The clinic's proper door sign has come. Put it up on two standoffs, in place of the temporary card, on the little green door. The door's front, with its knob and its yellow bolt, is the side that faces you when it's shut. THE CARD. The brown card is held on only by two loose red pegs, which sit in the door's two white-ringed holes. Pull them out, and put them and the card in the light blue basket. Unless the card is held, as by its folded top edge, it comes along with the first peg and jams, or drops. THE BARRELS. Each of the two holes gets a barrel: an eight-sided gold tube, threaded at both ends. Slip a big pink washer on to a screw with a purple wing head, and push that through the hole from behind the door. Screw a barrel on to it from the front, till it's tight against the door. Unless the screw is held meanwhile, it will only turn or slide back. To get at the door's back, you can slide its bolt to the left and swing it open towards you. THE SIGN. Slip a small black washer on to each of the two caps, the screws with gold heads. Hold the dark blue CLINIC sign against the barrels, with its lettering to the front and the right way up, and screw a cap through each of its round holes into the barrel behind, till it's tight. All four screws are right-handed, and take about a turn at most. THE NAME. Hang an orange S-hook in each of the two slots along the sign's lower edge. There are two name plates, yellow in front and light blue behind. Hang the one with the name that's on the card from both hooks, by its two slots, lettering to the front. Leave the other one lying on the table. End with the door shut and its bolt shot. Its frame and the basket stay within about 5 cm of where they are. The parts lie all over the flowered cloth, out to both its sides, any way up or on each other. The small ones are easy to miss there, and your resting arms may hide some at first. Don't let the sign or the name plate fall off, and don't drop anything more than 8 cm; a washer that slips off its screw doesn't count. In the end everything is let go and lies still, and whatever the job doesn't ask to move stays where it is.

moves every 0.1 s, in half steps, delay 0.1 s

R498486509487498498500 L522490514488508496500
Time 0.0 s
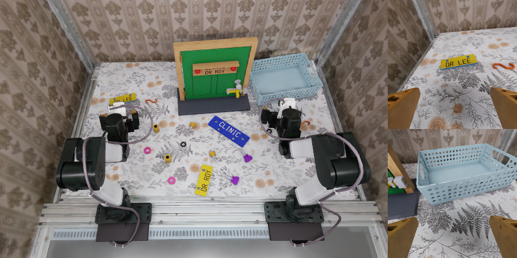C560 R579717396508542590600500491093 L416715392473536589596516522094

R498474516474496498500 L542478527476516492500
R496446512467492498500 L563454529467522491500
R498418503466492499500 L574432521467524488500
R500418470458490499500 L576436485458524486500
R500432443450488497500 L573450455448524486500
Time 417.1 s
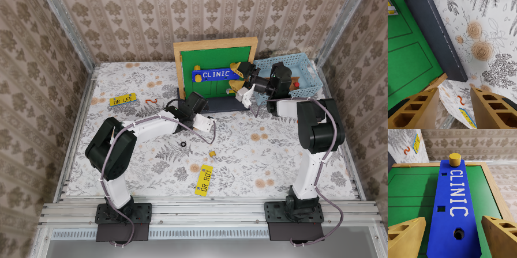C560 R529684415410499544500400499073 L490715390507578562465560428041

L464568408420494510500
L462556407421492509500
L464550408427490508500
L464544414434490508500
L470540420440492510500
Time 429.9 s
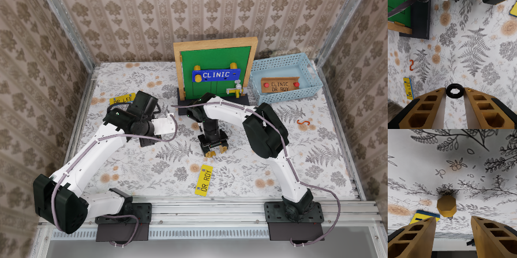C560 R515732351516592464594497534044 L461696359518591538522534409023

R483530512505494506500
R482528514505494506500
R486524512505494506500
R486520512505494506500
R486514512507494508500
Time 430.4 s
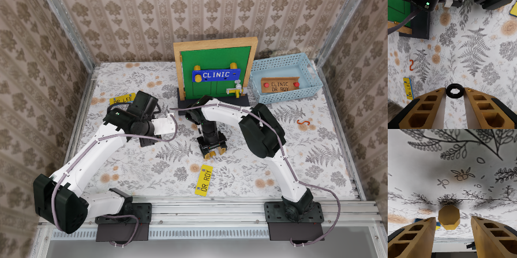C560 R514735351517592464594497535044 L461696359518591538522534409023

R487512510505496506500
R487512510505496506500
R488510509505496506500
R491510508504496505500
R494508505
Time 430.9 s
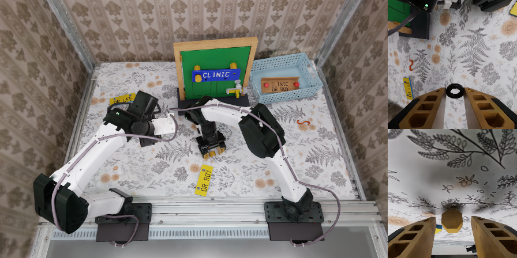C560 R513736352515593466593498536044 L461696359518591538522534408023

R499506502
R500504500
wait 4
R504502495500498500500
R505504494500494500500
R505504494
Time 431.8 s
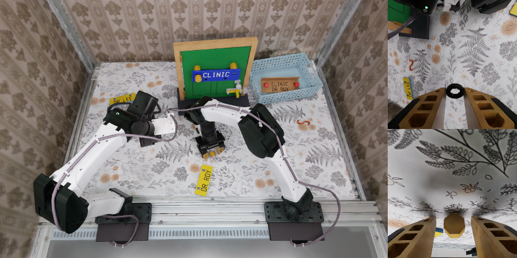C560 R512737353515593467593499538044 L461696359518591538522534408023

R504500495
R504500495
R504500495
R504500495
R504500495
R504500495
R504500495
R504500495500500500460
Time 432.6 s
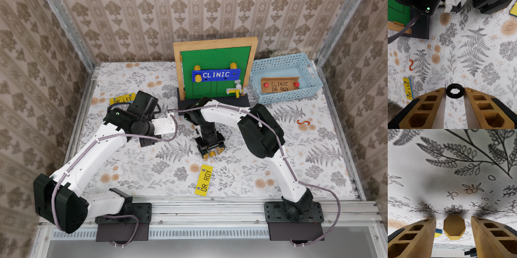C560 R512737353515593467592499539044 L461696359518591538522534408023

R504500495500500500460
R504500498500500500477
R503500500500500500478
R503500500500500500478
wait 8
R497470500504500501490 L499496494499500494490
R493440502510502503490 L498490489500500487490
R492430504510502503490 L501490486498502486490
R474430511524504511490 L507484478500506480490
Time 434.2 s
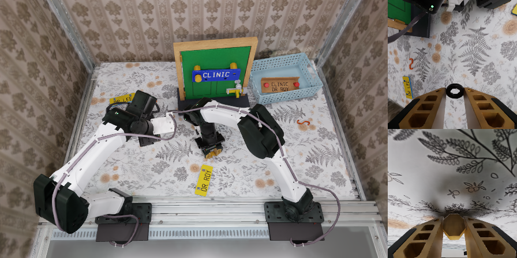C560 R512737352516593468591499541023 L460696359519591538525533409023

R457432521538508516490 L510480470501508476490
R440440527548514523490 L509478464500510473490
R432452531553516529490 L510478463501512471490
R427462535552520534490 L513480460499514472490
R422460541554524538490 L515482459499516472490
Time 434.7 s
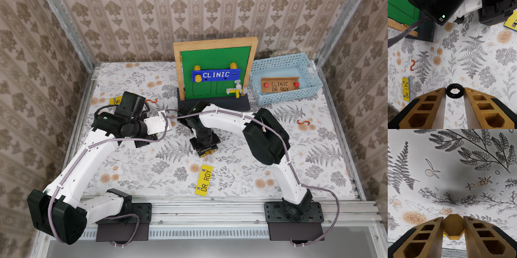C560 R506733352511598483591497541024 L459692357528587540530532410023

R414450546555526543490 L517482458501516471490
R411440546554526548490 L517482453501516471490
R409428545552526554490 L519480454503518472490
R409420542550528557490 L521476456503518472490
R409412539547528560490 L521480456503518472490
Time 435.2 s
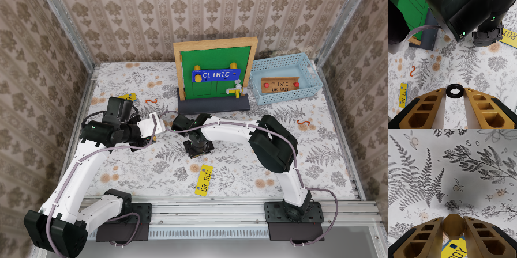C560 R496733353495599510594501533024 L459688353543579543532531410023

R408404536546528562490 L520480453503518472490
R410398530544528565490 L520480453503518472490
R413390527540528567490 L523478452506518472490
R416382525537528570490 L521480451505520474490
R419374522535528573490 L523478450507520473490
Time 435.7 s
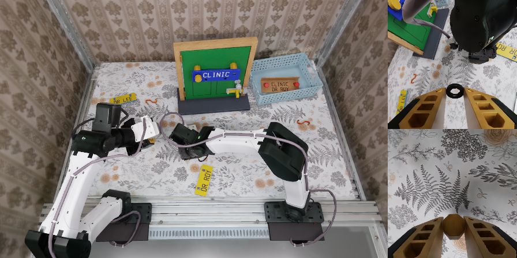C560 R486728353475591532595517525024 L459683349555570545534531411023

R424368518533528577490 L523476452507520473490
R428362513529528579490 L524478451507520473490
R433356510526528582490 L524478451509520474490
R438352509524528582490 L524478451509520474490
R446348505522526584490 L524478451511520476490
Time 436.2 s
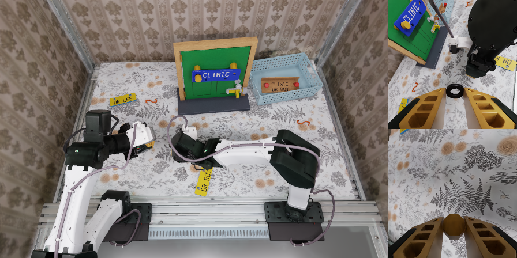C560 R478719350455576547589541519024 L460678344566558548534534412023

R452344501520524584490 L524476451511520476490
R460340497516524586490 L524476451512520477490
R465358504513520572490 L523486460507518480490
R472356501511518573490 L523486460509518482490
R480354497508518576490 L521484458510518480490
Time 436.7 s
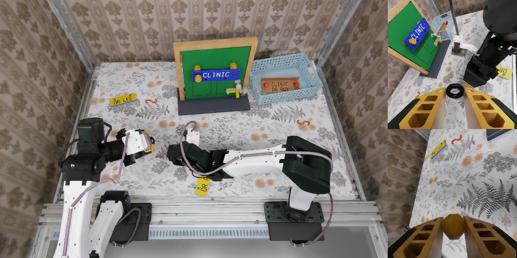C560 R473708347441558556576563515024 L462674339573547549534538414023

R487348488506518582490 L521478456516518479490
R492340484504518588490 L522476454518518479490
R490356493504516575490 L523482462512518484490
R496356495504514575490 L522480464515518484490
R504354491501514578490 L522480464518518483490
